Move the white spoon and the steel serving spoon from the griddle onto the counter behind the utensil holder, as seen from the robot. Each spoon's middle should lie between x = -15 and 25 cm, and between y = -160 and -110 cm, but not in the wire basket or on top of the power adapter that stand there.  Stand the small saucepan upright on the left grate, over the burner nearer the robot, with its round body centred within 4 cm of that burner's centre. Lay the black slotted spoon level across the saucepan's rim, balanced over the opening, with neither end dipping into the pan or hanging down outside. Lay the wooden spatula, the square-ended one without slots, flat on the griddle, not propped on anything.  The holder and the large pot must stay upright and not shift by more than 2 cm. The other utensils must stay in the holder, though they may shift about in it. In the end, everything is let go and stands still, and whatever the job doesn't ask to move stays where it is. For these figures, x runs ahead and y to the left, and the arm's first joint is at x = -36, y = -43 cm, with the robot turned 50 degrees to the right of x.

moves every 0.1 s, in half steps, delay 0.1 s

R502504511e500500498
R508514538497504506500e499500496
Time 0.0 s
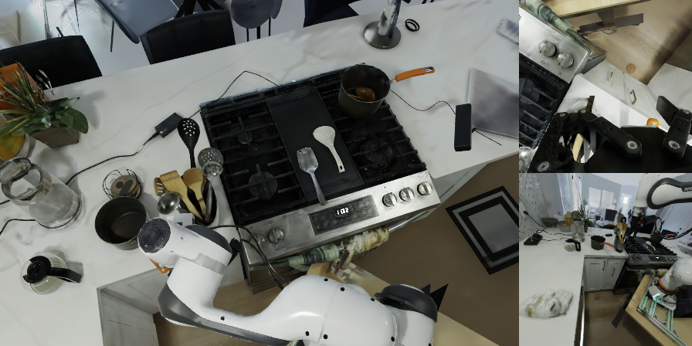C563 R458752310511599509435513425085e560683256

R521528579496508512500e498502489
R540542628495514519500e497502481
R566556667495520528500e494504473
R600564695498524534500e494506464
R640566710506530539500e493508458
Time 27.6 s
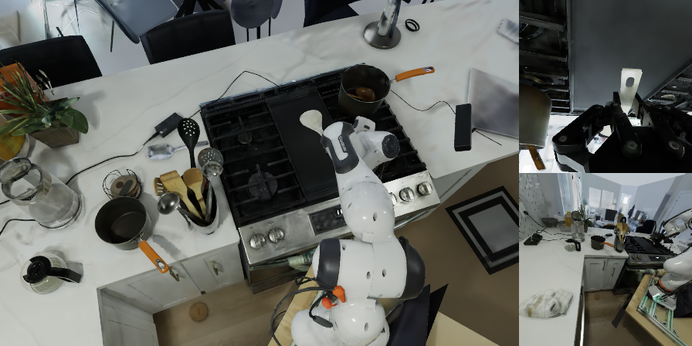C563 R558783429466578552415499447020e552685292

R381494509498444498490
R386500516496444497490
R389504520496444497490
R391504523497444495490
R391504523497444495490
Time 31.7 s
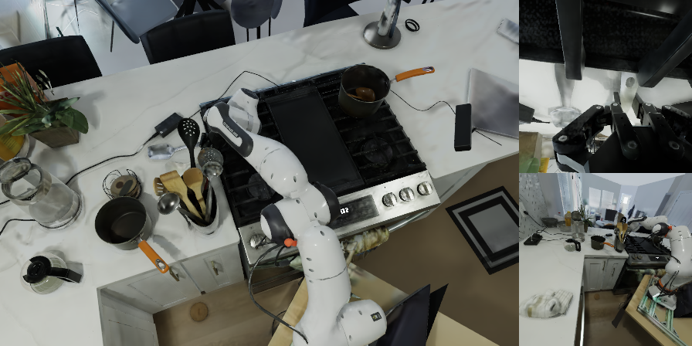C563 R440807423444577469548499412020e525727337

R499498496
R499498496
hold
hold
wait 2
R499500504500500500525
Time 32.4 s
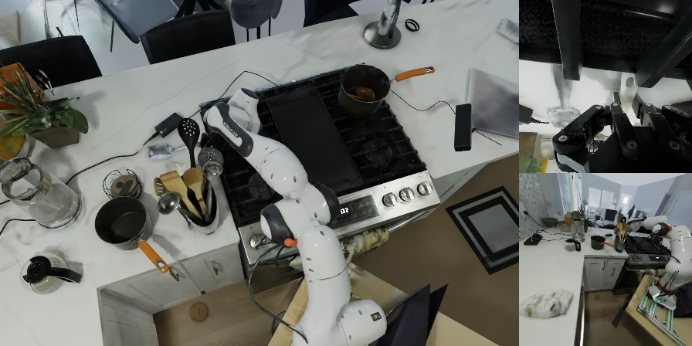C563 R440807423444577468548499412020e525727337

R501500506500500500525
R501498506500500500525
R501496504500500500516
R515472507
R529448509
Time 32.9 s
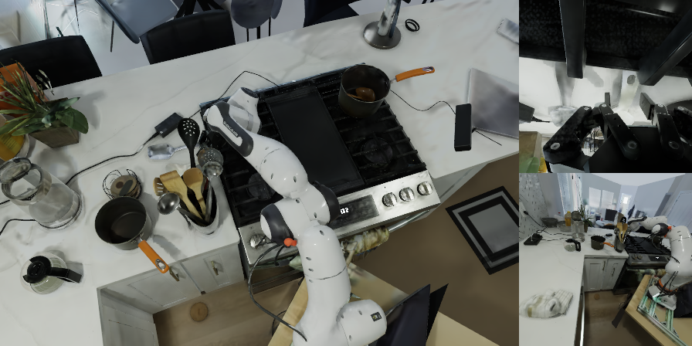C563 R440806423444577468548499412044e525727337

R559414510500504498500
R584386506501508496500
R619382493501518492500
R642388477504526488500
R657406457504532487500
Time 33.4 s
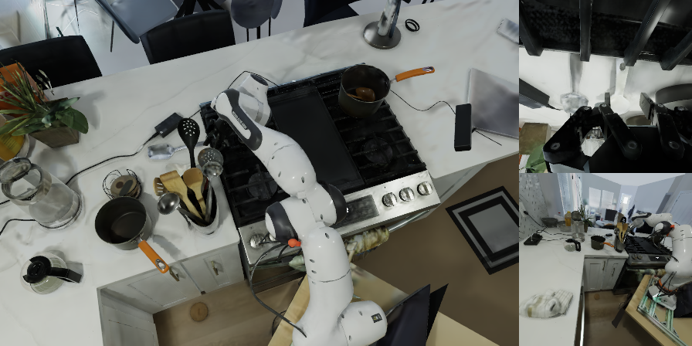C563 R451792428444578472544499410044e529721334

R664420442505534485500
R660430425505536483500
R654434412505538483500
R642438390505536481500
R631438372505532481500
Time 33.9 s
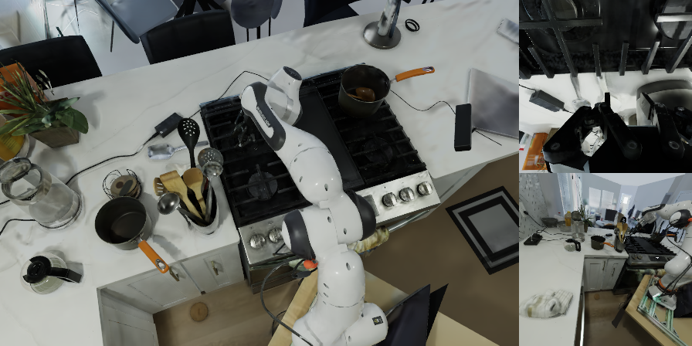C563 R478775424447584485524498403044e538700317

R612442348506528479500
R598444334508524479500
R578452320507520481500
R563458314507516481500
R550464310507512481500
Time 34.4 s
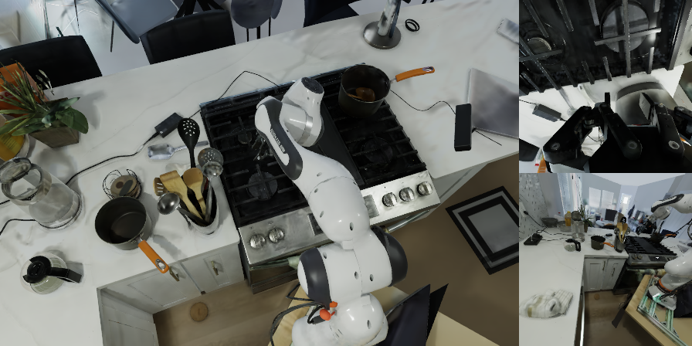C563 R495762402457590493509497400044e545685289

R538468310507510481500
R519472309505510481500
R508474307506510479500
R484478313506510479500
R467482320506510477500
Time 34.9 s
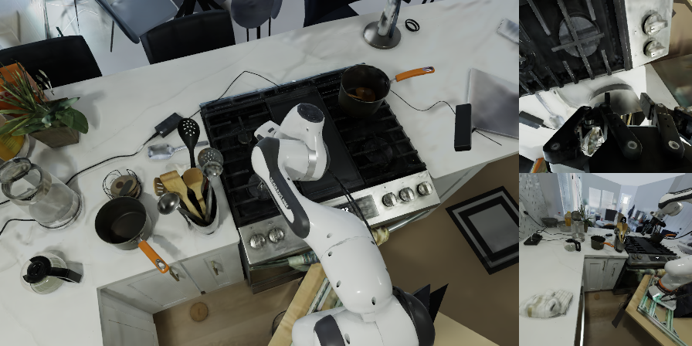C563 R497753371467594496503497400044e549683259

R442488336506510477500
R427494350506510477500
R409500374504510478500
R401506390504510478500
R389510411501510480500
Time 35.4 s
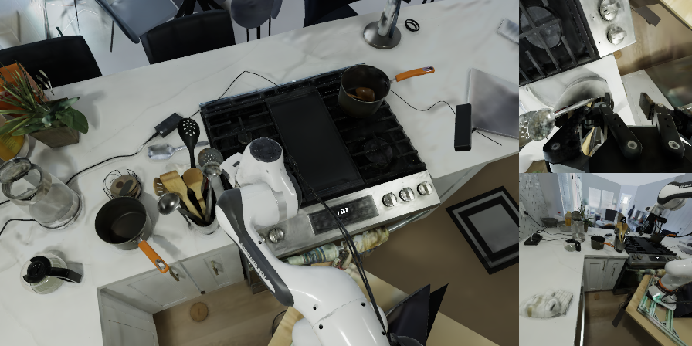C563 R480747344480598499496498400044e550687240

R379508425501508482500
R370508440501508482500
R360512453499508484500
R354518466497506483500
R350524477496506485500
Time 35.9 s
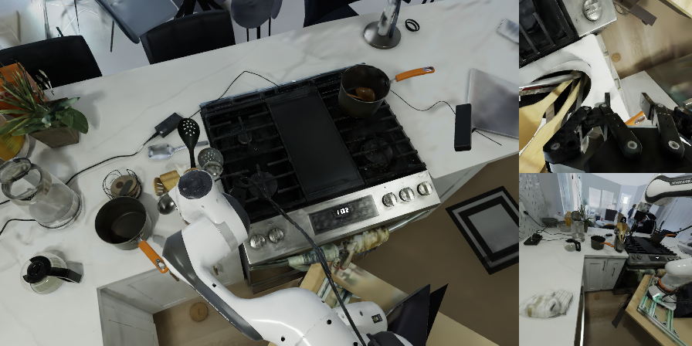C563 R455747328491600503490502401044e545687241

R345530493496506487500
R341534504495508491500
R337540518497506493500
R332544525496506497500
R328552532494506499500
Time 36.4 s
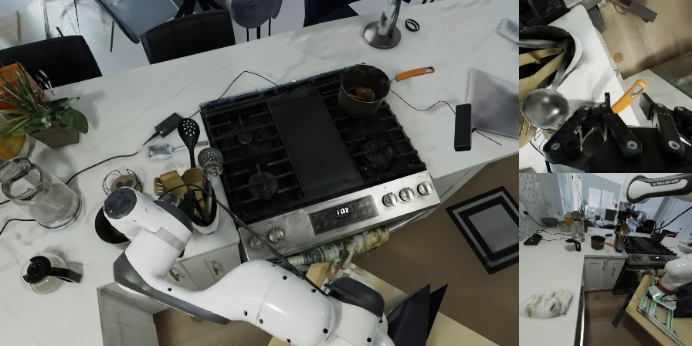C563 R428751324501600507485507401044e533685264

R326558534491504503500
R324568532491504503500
R327574528492504499500
R343570521494504497500
R355560517
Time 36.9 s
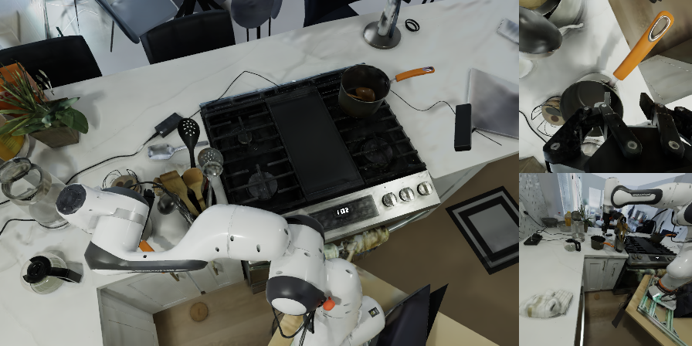C563 R398760333500600509480509402044e515696298

R385542509
R410526505498500500500
R443510501
R466500494
R483494491
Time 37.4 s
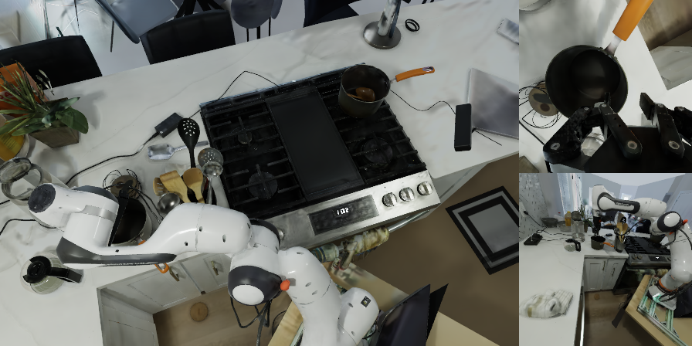C563 R381769336502600508478508403044e495715303

R492492489
R494492487502494500500
R494496485502494498500
R496498485500494498500
R498500489
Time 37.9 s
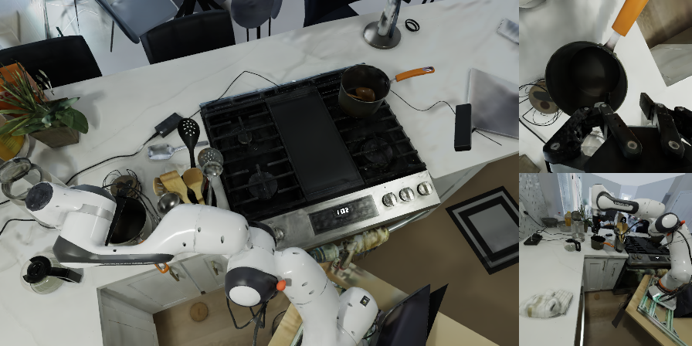C563 R379768336502600508477508403044e493717303

R497500495
hold
R499502504
hold
hold
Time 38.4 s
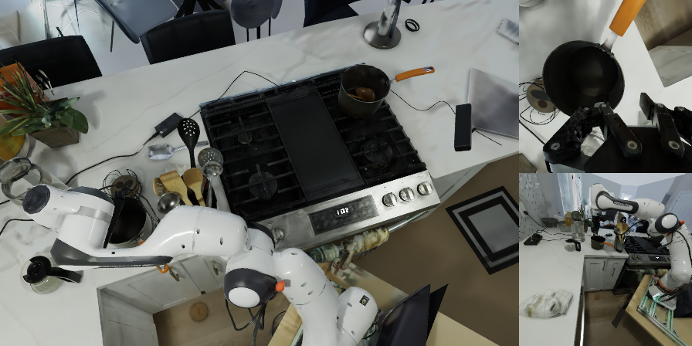C563 R379768335502600508479508403044e492717302

hold
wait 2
R496524497500504500500
R493550495500508500500
R492582497502510500500
R490606498502512502500
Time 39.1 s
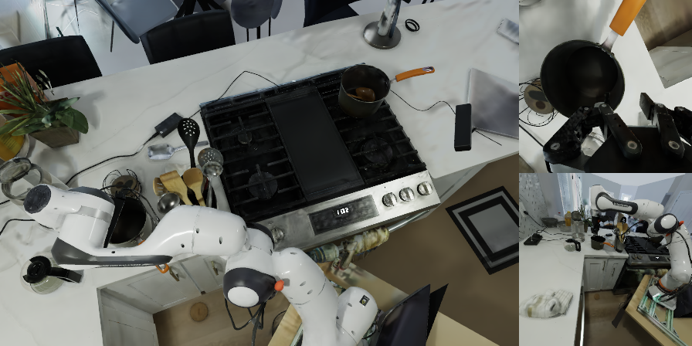C563 R378771335503600507479507403044e492718303

R497602504502510500500
R507588509502508500500
R511562510502506500500
R511542510504506503500
R511528510504506503500
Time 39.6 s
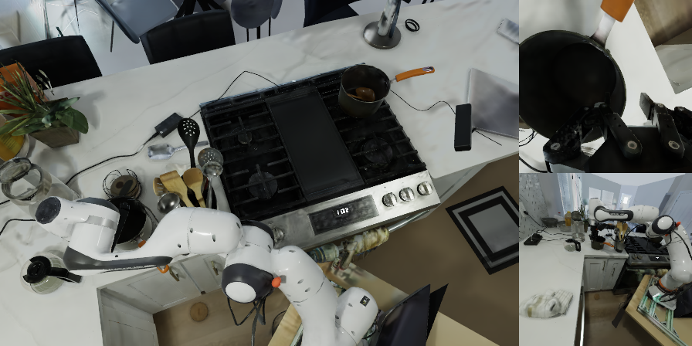C563 R376787335503600506477507403044e492721305

R511522508504508503500
R513514508504508501500
R513510508504508501500
R511506508504506501460
R511504508504506503460
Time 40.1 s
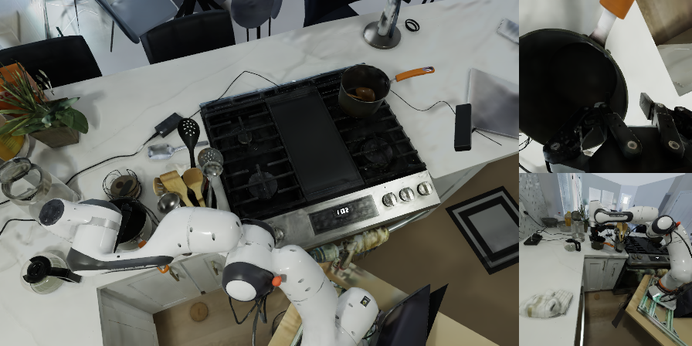C563 R376790335503600506477507403044e492721306

R511504508504506503460
R511504508504506501473
R515504507504506501487
R516502501
R514502498
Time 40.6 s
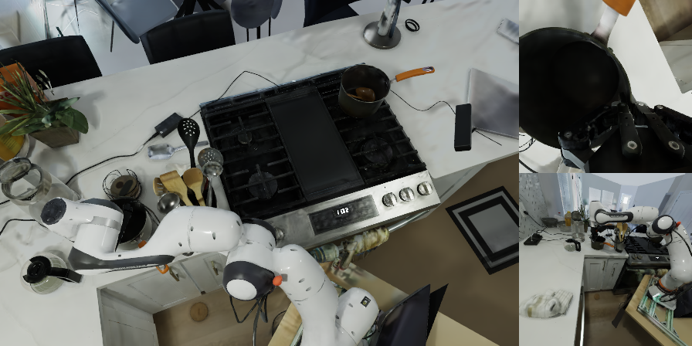C563 R376790336501600507475507404004e493720306

R514504498
R511502498
R507502497
R502502498
hold
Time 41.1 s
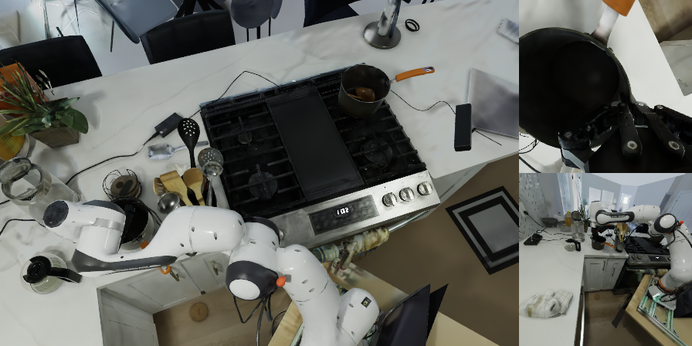C563 R378790336501600509474509404004e494718306

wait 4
R504476490
R505450483498502498497
R521422449498506498497
R532394418498510500497
R544376392502512502497
R559370376504514503497
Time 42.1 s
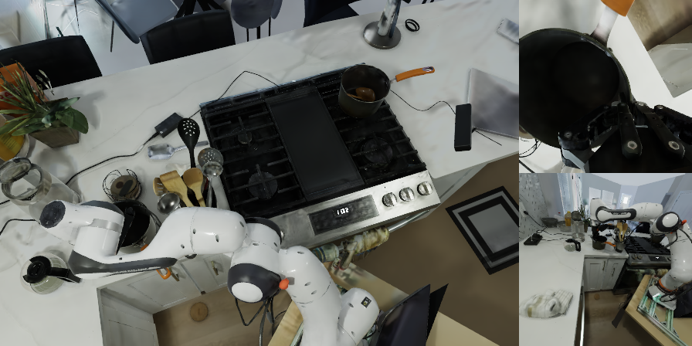C563 R381784330504600506470507405004e497714304

R582376384504514503497
R602384399504514501497
R624392427506514501497
R636398448506514501497
R648404466506512503497
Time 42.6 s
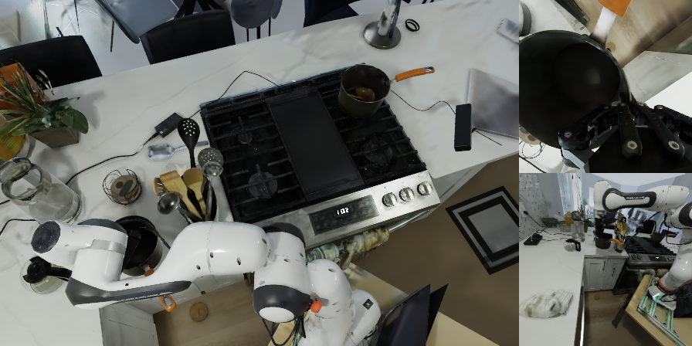C563 R395765310505600504462506408004e511697292

R650406478508512503497
R652412491509508506497
R652418501511506506497
R654426511513504506497
R655430519513504506497
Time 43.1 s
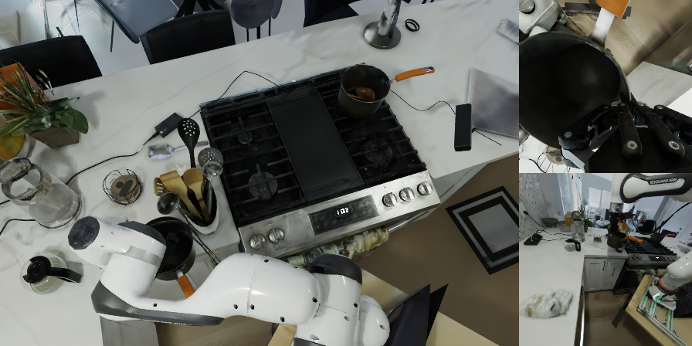C563 R423753306507600502452505412004e532684269

R653440529511502506497
R648448537509502506497
R640460545507500507497
R635468553507500507497
R628476560505498507497
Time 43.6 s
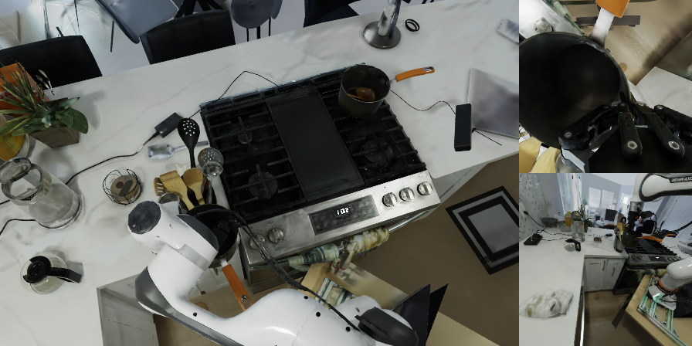C563 R453748315507600504446508416004e547685246

R625482563505498505497
R618484570505496505497
R615486580507496505497
R604488594510496504497
R597490611512496502497
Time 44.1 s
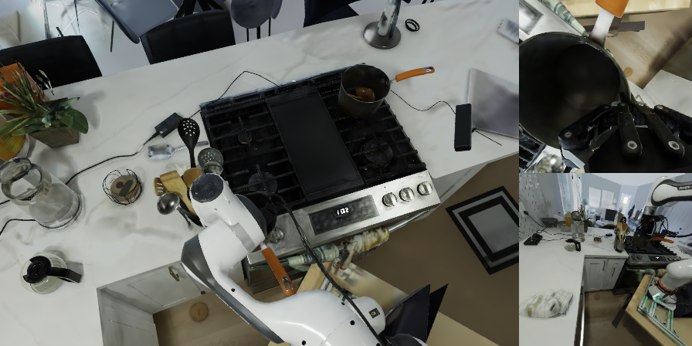C563 R479750328505600501441503419004e554688238

R578496630514494498497
R562500642514492498497
R529506657513490496497
R501512668509490495497
R475518678507488495497
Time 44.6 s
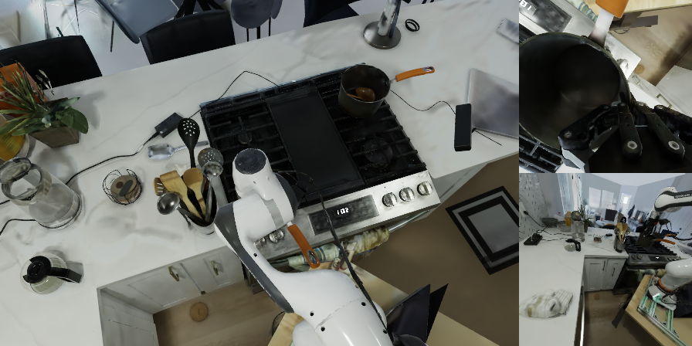C563 R496755349503600504438505422004e552687242

R457518686505488495497
R450532682505488497497
R447546674505488497497
R454564634505488497497
R460574597505488497497
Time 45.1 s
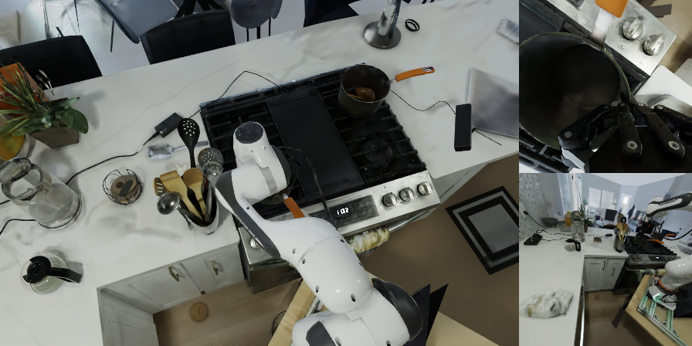C563 R494767374503600504438505422004e545682264

R466560561507488495497
R469540541509488495497
R473518530511488496497
R474506524511490498497
R474504520509490497497
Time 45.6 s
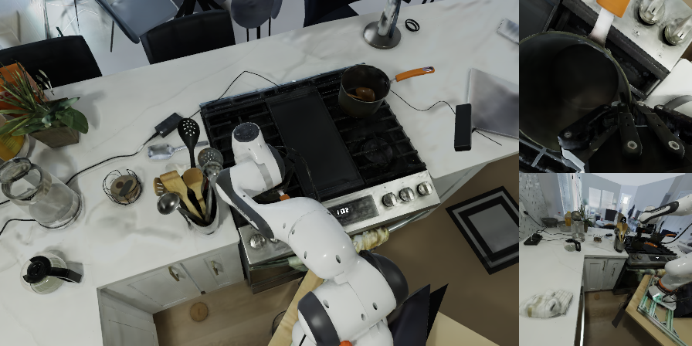C563 R493781381504600503439504421004e542682276

R476504520509490497497
R476500520509492497497
R476498520509492497497
R476498520509492497497
R476498520509492497497
R476498520507492497497
R479498519507492497497
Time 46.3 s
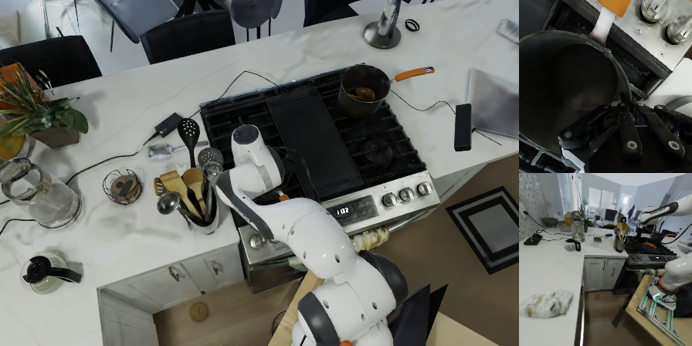C563 R492782382504600504440506420004e542683276

R481498515504496499497
R488498512
R494498511
R496500510
R499500506
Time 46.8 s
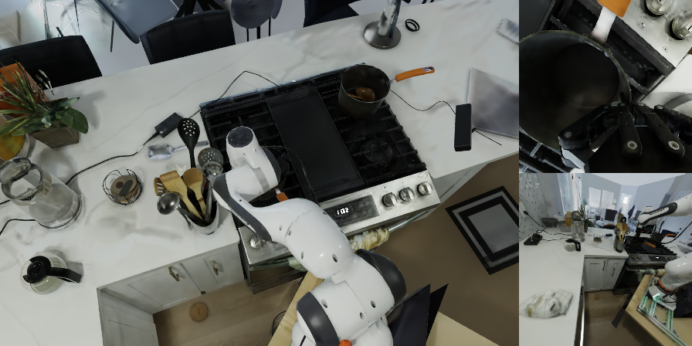C563 R489782383504600507442509419004e541683276

R501500504
hold
hold
hold
hold
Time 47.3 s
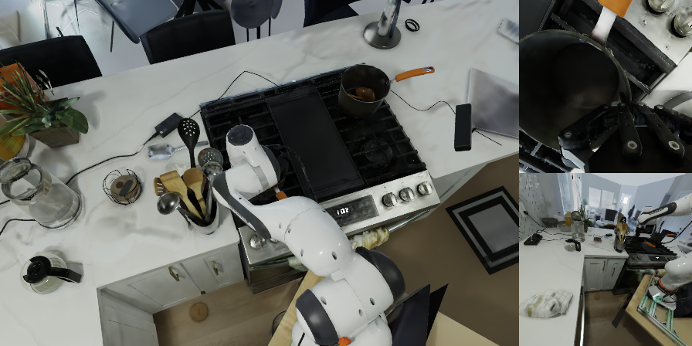C563 R489782384504600507442508419004e541683277

R503500496
R502498500498500500539
R501498504500500500539
R499496504500500500538
R500494502500500500526
R500468500500500500514
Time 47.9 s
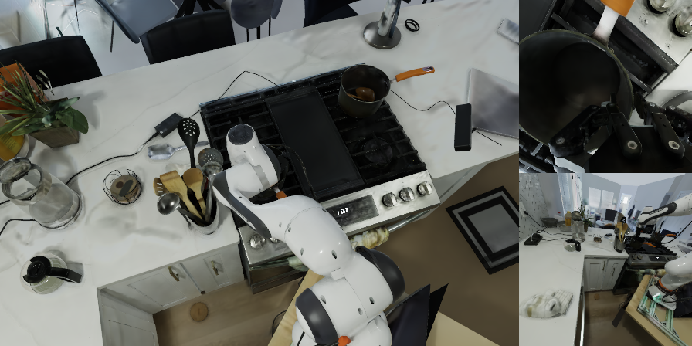C563 R489782385504600507442508419034e541683278

R505442497
R507400495500502502500
R511366494
R505342493503512509492
R497330493506520515492
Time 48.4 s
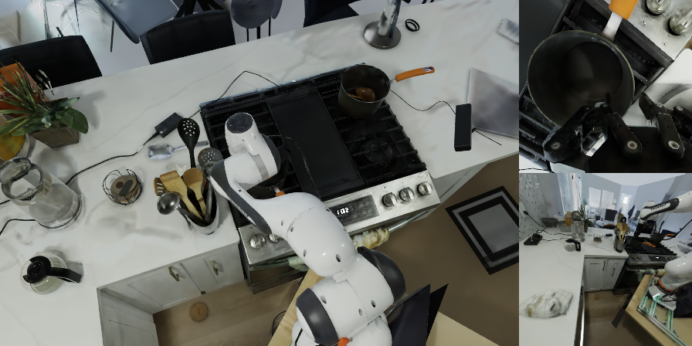C563 R490770387505600507440509420042e541683277

R485336493509530522493
R473348493508538528500
R456370495509544530500
R445388499509546530500
R425416500510546528500
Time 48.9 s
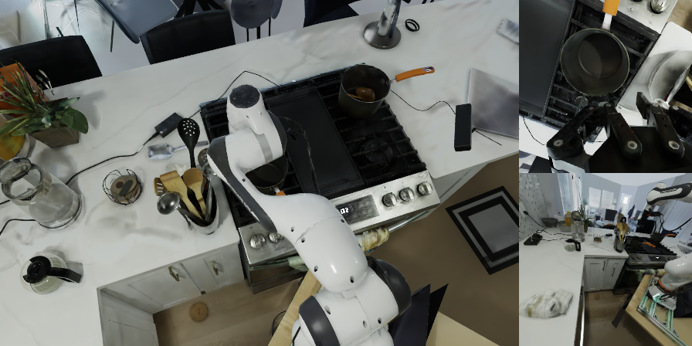C563 R487742391497599515423507436035e542682273

R407436497510546526500
R380466501510546524500
R363488508513546520500
R353508516513546518500
R350518524514548514500
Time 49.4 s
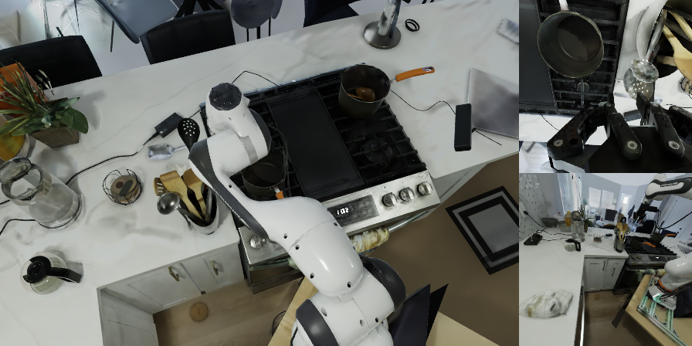C563 R470732392491596526407501464035e540683275

R360520524512542512500
R369518521512538512500
R394510517509528510500
R415504514507522509500
R444498509505512507500
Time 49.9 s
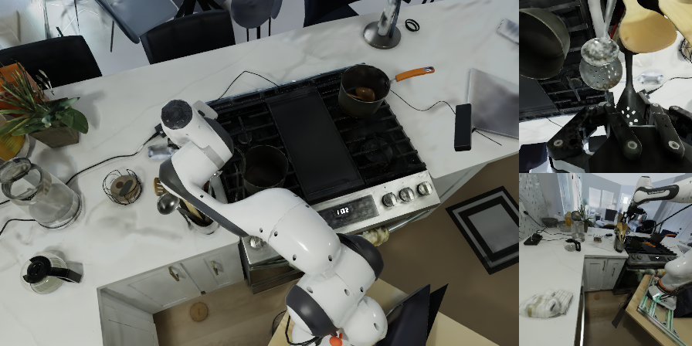C563 R448737396494593535400498490035e535685285

R465494504503506505500
R480492499
R485492493
R486492490
R487494490
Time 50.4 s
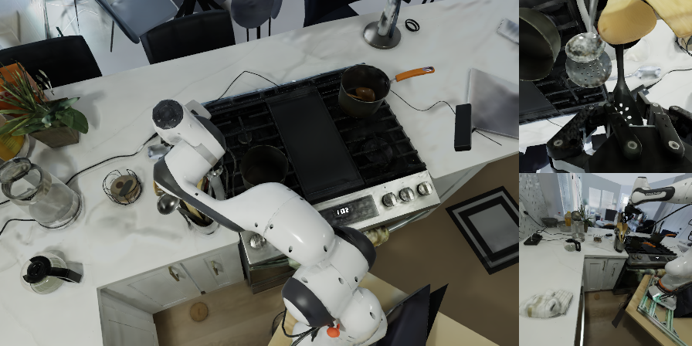C563 R444737398494593537400496495035e533686289

R489496490
R493496495
R498498498
hold
R504500503
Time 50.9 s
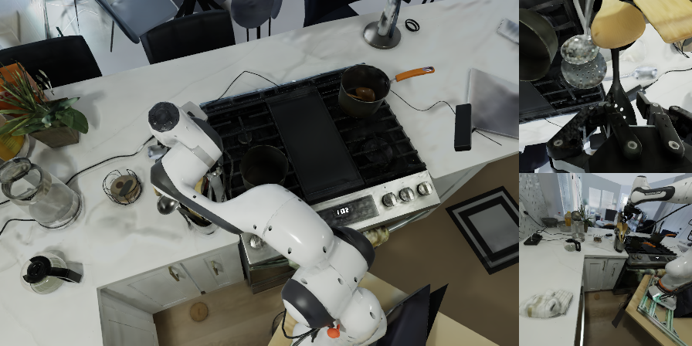C563 R442737397494593537400495494035e532686289

hold
hold
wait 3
R501524504492496501500
R502550511486494500500
R499588520480492501500
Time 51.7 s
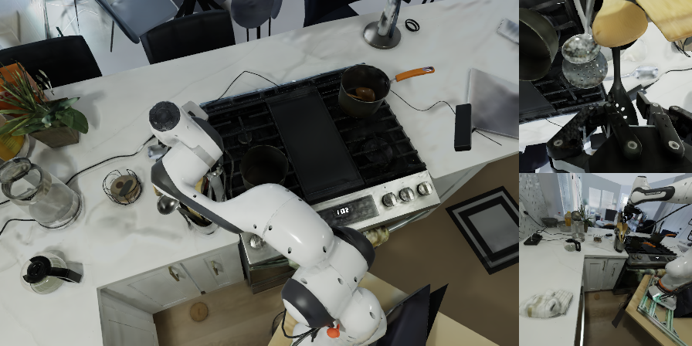C563 R443737397494593537400496495035e532687289

R493620527475490502500
R490622527479490503500
R486612524485492506500
R486584514491494507500
R491560505493494505500
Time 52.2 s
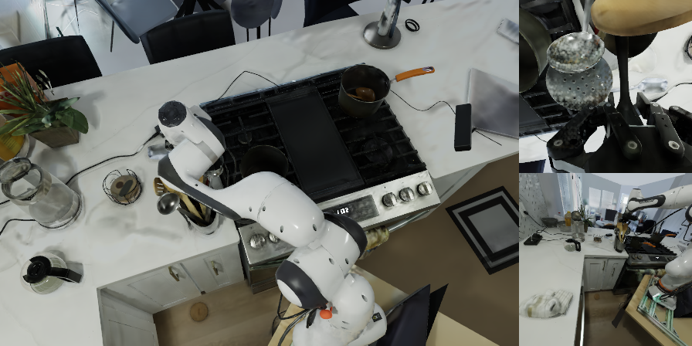C563 R442756403494596529400496493035e530690298

R496538499495496503500
R498528498495496503500
R501518496
R501514496
R501512496
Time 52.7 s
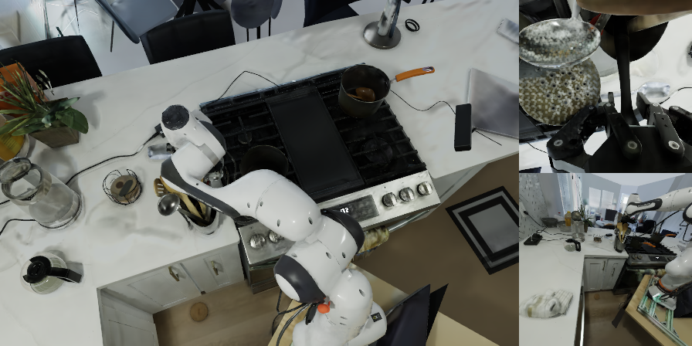C563 R441762404493596528400495492035e530691300

R499510496
R499510496
R499508494
R499506494
R501502496
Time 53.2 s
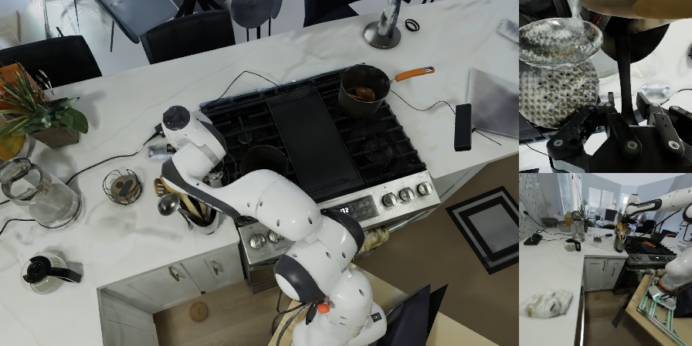C563 R441763404492596527401495491035e530691300

hold
hold
hold
hold
hold
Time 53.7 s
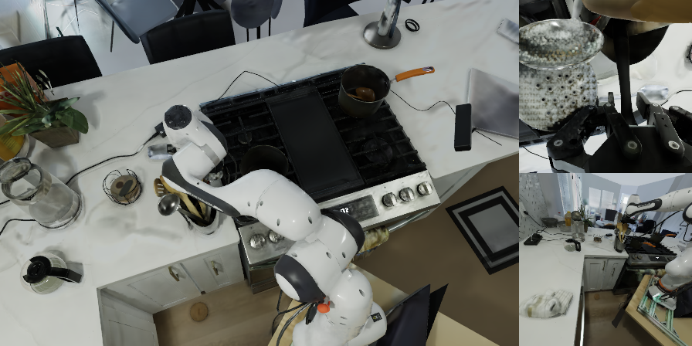C563 R441763404492596526401494491035e530691300

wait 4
R500498498502500498466
R500498498502500498466
R500498498502500498467
R502498498502500498479
R502500500500500498479
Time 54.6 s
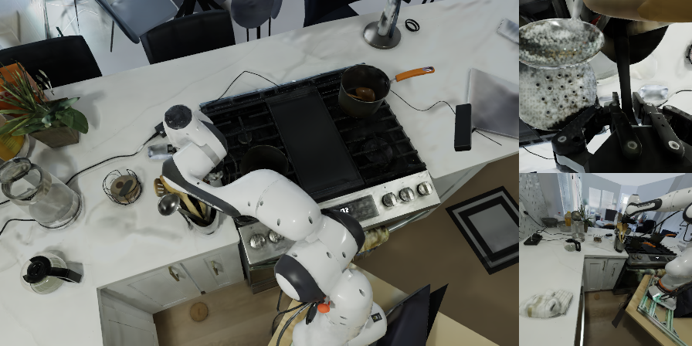C563 R441763404491596526401494490022e530691300

R502500500500500498479
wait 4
R502474512502500498490
R502448525
R503404543508500499490
R502370559510500500490
R505348558520502501490
R506342550526502502490
R507342534536502502490
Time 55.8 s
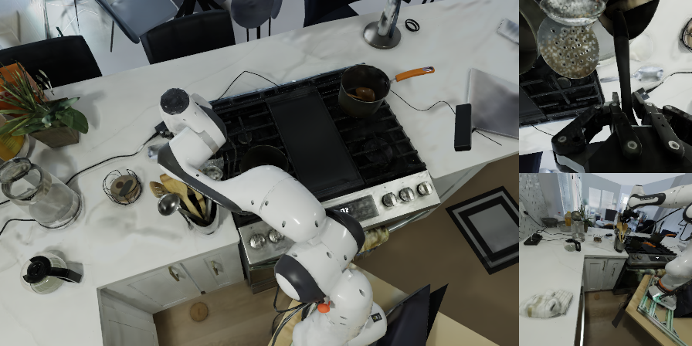C563 R442744410491594533401494490022e530691299

R512340514542502501490
R534348516544506501490
R557358524542510501490
R593408550528514501490
R618454572514518498490
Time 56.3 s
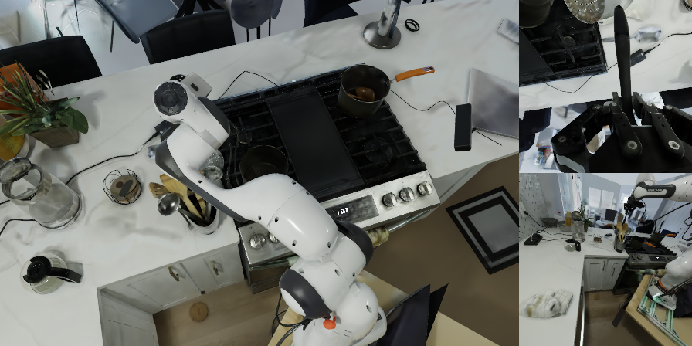C563 R446715414490583555401495490022e532687292

R635490589503518496490
R640506598497516495490
R638520584484518497490
R629530568471520503490
R600540535460520510490
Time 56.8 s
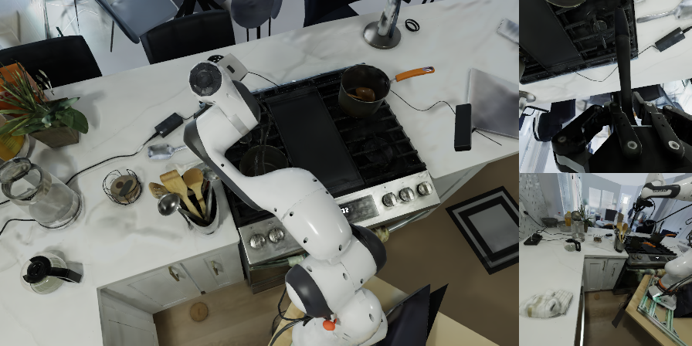C563 R474712427501583556400500503022e536687292

R573544514453520515490
R546546493450518518490
R529548483448518520490
R524548478448516522490
R522550475448518522490
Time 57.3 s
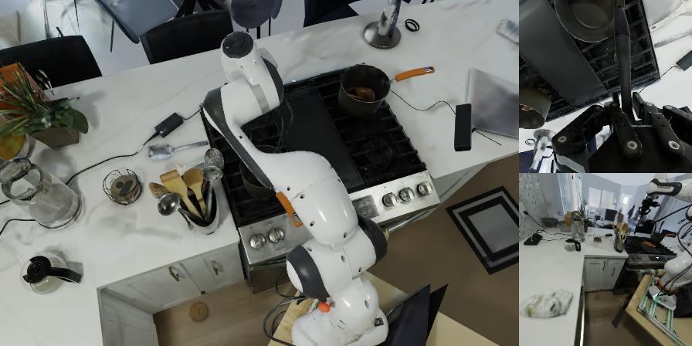C563 R491721425504595530402498518022e538689300

R524550476450518522490
R524550476450520522490
R523550473450522522490
R523550471448524522490
R521552473448524522490
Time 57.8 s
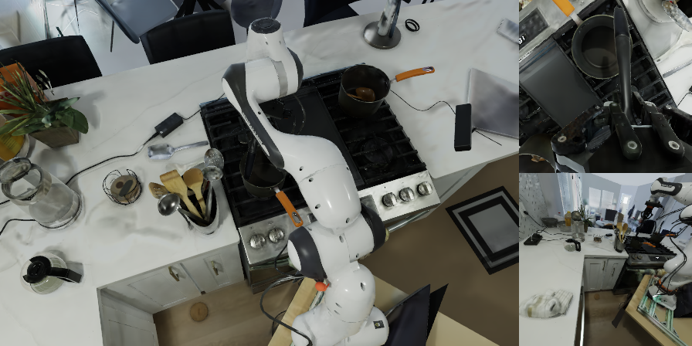C563 R500731416496600497405497530022e540694310

R521554473448524520490
R518562479450524522490
R513570482450522522490
R508584489449522524490
R501598494449520526490
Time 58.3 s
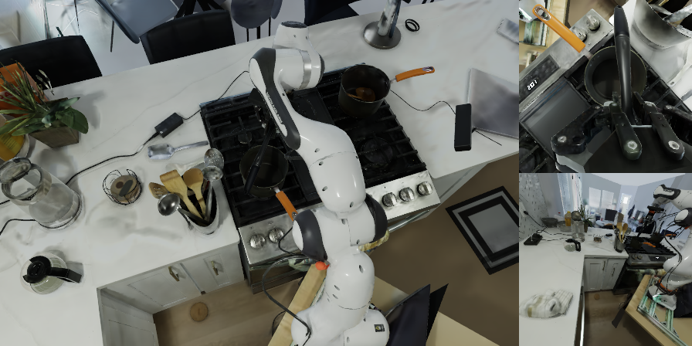C563 R507742408484593467410500543022e544700320

R493612503451520528490
R491622507453518529490
R487612508464514522490
R485600506475510516490
R481570503486508510490
